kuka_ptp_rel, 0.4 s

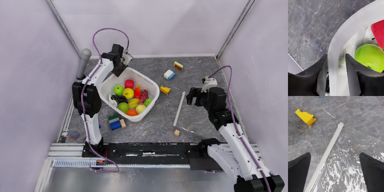R joints 9 46 36 -20 0 9, 276 -252 170, 86 14 -50, 9 -99 -12, 84. L joints -15 118 108 -51 -11 29, 479 230 134, 49 6 -87, -56 -74 -37, 29. Camera -112 15 853, 50 3 -87, 1 -100 -3

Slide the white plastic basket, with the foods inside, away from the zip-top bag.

L: PTP_REL {A1 -0.02, A2 0.39, A3 0.95, A4 -0.46, A5 -0.66, A6 -0.03}
L: GRIP(56.0)
